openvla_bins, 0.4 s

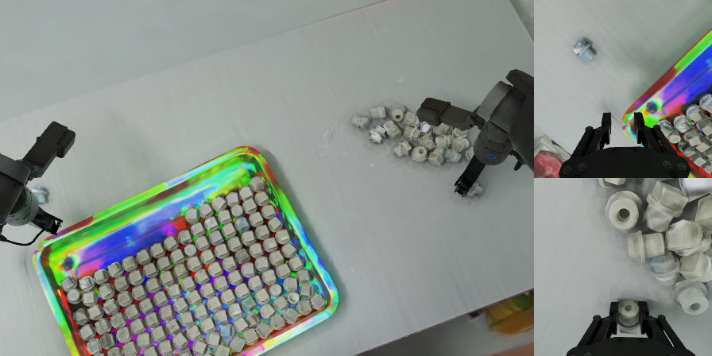R 366 12 1219, 2 43 90, 64 -70 32, 23. L -373 75 1101, -10 24 97, 91 41 0, 27. Camera 1162, 0 -35 -94

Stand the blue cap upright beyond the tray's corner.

128 128 128 128 128 128 0 112 95 140 139 105 80 97
